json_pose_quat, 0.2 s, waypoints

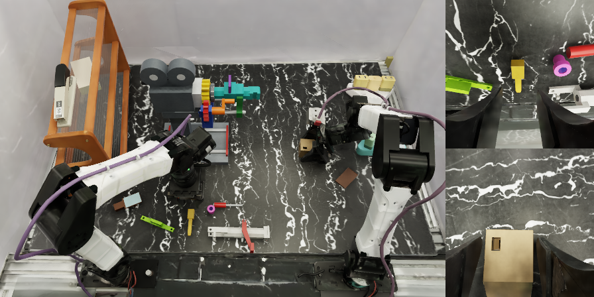R 369 -212 30, 9 86 -50, 100 -10 0, 63. L 179 125 67, 9 -1 -100, -2 -100 1, 37. Camera -172 -4 921, 52 4 -85, 2 -100 -4
{"right": {"position": [0.369, -0.212, 0.030], "rotation": [0.336, -0.641, -0.581, -0.372], "gripper": 0.063}, "left": {"position": [0.179, 0.125, 0.067], "rotation": [0.006, 0.999, -0.009, 0.048], "gripper": 0.037}}

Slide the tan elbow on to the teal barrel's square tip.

{"right": {"position": [0.368, -0.213, 0.029], "gripper": 0.023}}
